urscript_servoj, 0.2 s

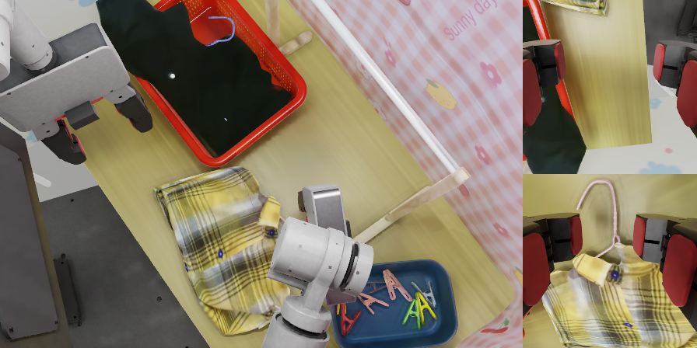R joints -24 96 36 -61 -125 -96 -117, 484 -54 84, 4 22 -97, -15 -96 -23, 68. L joints 94 -111 -113 -114 152 53 71, 170 192 225, 2 -9 -100, -99 -13 0, 106. Camera 353 -145 1187, 6 19 -98, 96 -29 0
servoj([-0.4172, 1.6714, 0.6213, -1.0664, -2.1806, -1.6674, -2.0507]) # right
rq_move(91) # right
servoj([1.6396, -1.9458, -1.9670, -1.9970, 2.6516, 0.9259, 1.2402]) # left
rq_move(0) # left

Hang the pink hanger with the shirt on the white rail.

servoj([-0.4295, 1.6859, 0.6118, -1.0250, -2.1958, -1.6319, -2.0616]) # right
rq_move(160) # right
